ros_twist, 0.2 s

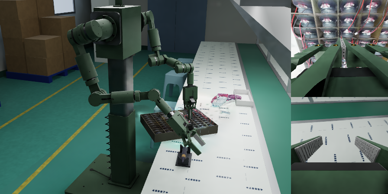R 662 -436 189, 72 -3 -69, -3 -100 2, 85. L 481 182 74, 5 -6 -100, -79 -62 0, 1. Base. Camera 826 -1669 898, -32 88 -34, 94 34 0

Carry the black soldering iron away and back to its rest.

right_twist: {linear: {x: 0.000, y: 0.000, z: 0.000}, angular: {x: 0.00, y: 0.00, z: 0.00}}
right_gripper: {position: 0.085}
left_twist: {linear: {x: -0.003, y: 0.001, z: 0.015}, angular: {x: 0.00, y: 0.00, z: 0.00}}
left_gripper: {position: 0.000}
cmd_vel: {linear: {x: 0.000, y: 0.000}, angular: {z: 0.00}}
